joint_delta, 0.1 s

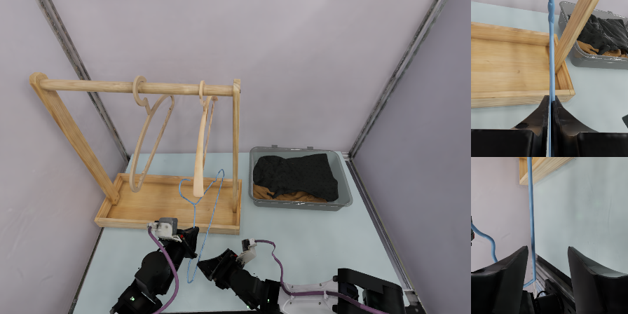R joints 71 102 43 40 27 83, 191 136 114, 69 66 -30, -2 -40 -92, 47. L joints -33 39 20 12 -14 -19, 271 169 205, 94 -31 -11, -27 -91 32, 4. Camera -44 53 887, 67 -2 -74, -2 -100 1

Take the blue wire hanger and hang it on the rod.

R518369417456520510533 L651436462476655520496
